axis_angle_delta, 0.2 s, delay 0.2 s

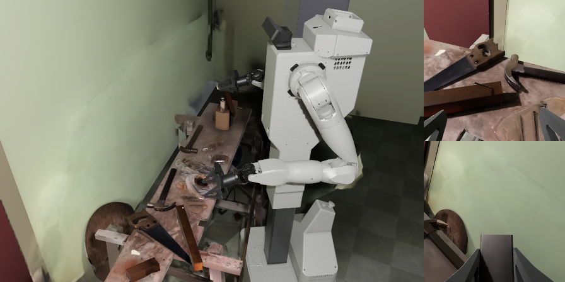R 292 -429 314, 98 5 -21, 15 -86 49, 32. L 452 247 158, 93 -2 -36, -2 -100 0, 89. Camera 575 1577 1328, -9 -82 -56, -99 11 0

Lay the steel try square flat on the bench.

right position: -2.5 1.5 -8.9; rotation: 0.67 0.31 -0.68 25.0; gripper: 0.0
